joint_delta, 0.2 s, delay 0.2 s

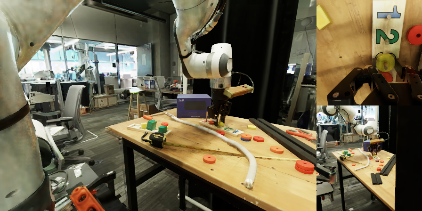R joints -6 43 14 -90 -13 138 -66, 723 75 30, 9 1 -100, -98 20 -9, 36. Camera 53 -282 267, 63 75 -21, 76 -64 -2

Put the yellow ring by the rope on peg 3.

R501498502508501489500518
